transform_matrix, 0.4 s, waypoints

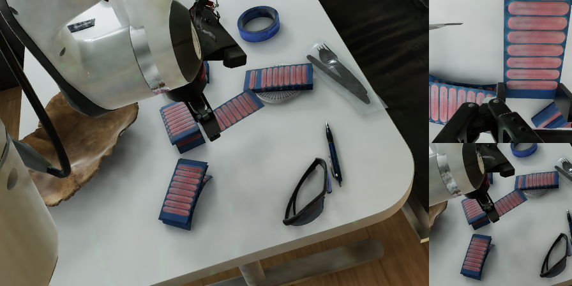R 467 60 70, 3 -4 -100, -80 -59 0, 56. Camera -17 -219 717, 54 31 -78, 18 -95 -25
matrix: 0.593 -0.805 0.026 0.467 -0.804 -0.594 -0.036 0.060 0.045 0.000 -0.999 0.070; gripper: 0.056

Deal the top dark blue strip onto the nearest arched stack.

matrix: 0.925 -0.358 0.128 0.344 -0.356 -0.934 -0.039 0.092 0.134 -0.010 -0.991 0.076; gripper: 0.045
